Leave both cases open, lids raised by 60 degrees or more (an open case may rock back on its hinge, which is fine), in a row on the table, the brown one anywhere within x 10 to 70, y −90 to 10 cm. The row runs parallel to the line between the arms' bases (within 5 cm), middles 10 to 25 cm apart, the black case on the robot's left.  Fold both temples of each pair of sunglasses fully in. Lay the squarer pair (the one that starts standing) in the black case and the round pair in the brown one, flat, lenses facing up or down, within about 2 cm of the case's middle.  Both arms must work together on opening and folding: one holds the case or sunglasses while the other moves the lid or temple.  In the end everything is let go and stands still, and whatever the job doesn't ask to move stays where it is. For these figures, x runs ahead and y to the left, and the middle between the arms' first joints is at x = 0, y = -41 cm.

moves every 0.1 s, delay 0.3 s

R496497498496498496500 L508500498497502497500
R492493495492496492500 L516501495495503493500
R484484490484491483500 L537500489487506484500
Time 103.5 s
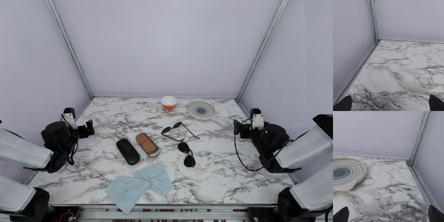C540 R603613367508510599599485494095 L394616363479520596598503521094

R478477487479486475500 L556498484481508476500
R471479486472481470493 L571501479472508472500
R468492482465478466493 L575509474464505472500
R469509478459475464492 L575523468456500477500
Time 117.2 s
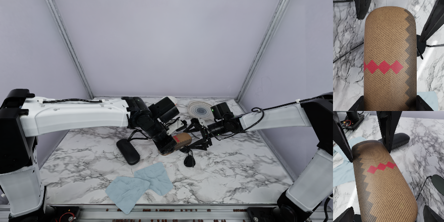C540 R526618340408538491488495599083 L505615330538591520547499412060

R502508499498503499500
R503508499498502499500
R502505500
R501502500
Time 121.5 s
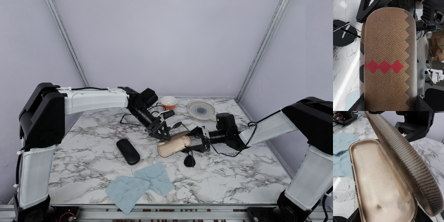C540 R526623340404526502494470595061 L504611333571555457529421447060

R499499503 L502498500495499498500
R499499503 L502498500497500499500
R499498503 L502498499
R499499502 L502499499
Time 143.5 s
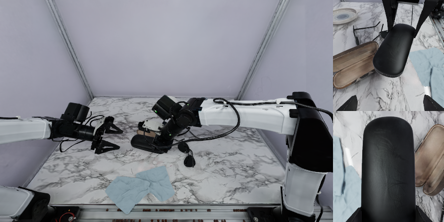C540 R492615331452587514525498597060 L454612335590543509511500401081

L517513509505496501500
L514510513504494500500
L512507513504494500500
L510508511502494500500
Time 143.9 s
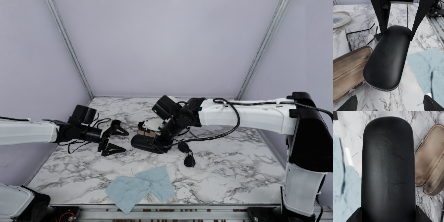C540 R492615331452587514525498597060 L461615333590543506505503400081

L508507510502495501500
L507506509502495501500
L506506509502495501500
L507506508501495500500
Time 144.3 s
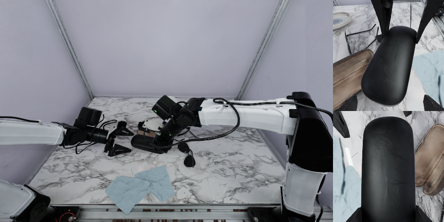C540 R492615331452587514525498597060 L465617335590542508506505400081

L506505508501495500500
L503504507501495500500
L500503506501496501500
L498503506502496501500
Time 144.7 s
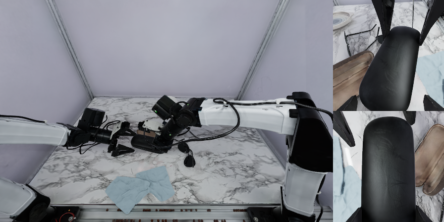C540 R492615331452587514525498597060 L468618335590542508507505400081

L498503505501496501500
L498503505501496501500
L498503505501496501500
L498503504501497501500
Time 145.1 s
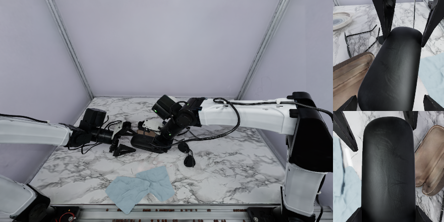C540 R492615331452586514525498597060 L469618336590542509507505400081

L498502503
L499501502
hold
L500501500500499500492
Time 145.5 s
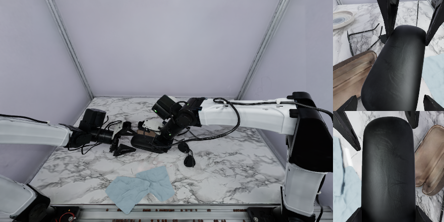C540 R492615331452586514525498597060 L468619337590543511510506401081

L500501500500500500492
L500500499500500500483
L500499500500500500483
L500499500500500499483
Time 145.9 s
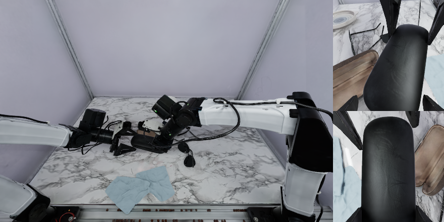C540 R492615331452587514525498597060 L468619337589543512511506401076

L500499500500500499483
L500499500500500500492
L500499500500501500492
L500499500500500500492
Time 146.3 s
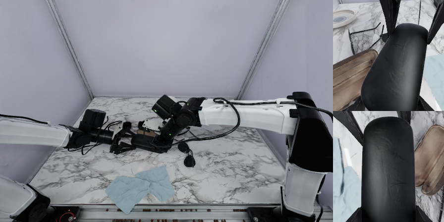C540 R492615331452587515525497597060 L468619337589543512511506401061

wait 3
R500499499496500501500 L500499500501500499490
R500498499493500502500 L500499500502500499490
R500496499486500504500 L500500500504501498490
R500495499481500506500 L501501501507501498490
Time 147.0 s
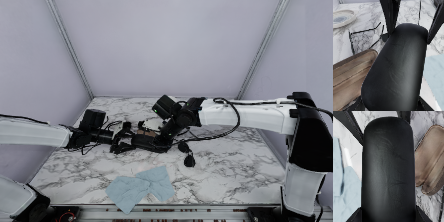C540 R492615331452587515525497597060 L468619337589543513511506401061

R500494499477500507500 L501501501509501498490
R500494499476500508500 L501501501510501497490
R501494499475501508500 L501501502510501497490
R501493499475501508500 L502501502511501497490
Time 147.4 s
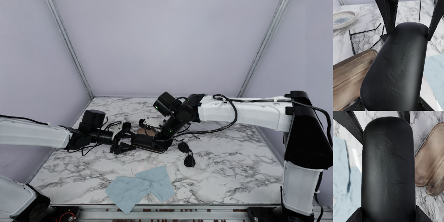C540 R492614331450586505525509596060 L468620337590542514511508401061

R501492500474501507500 L502500503511501497490
R501491500473501507500 L502499503512501497490
R501491499473501508500 L502499503512501497490
R501492500473502508500 L502499503512501497490
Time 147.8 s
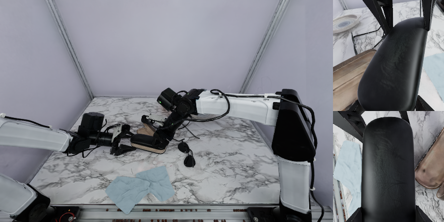C540 R492613332444582487524531592060 L468621337590539516512514402061

R501492500473502508500 L502499503512501497490
R502490500472502508500 L503497504513501497490
R502489501472502508500 L503496504514501497490
R502489501471502508500 L503496505514501497490
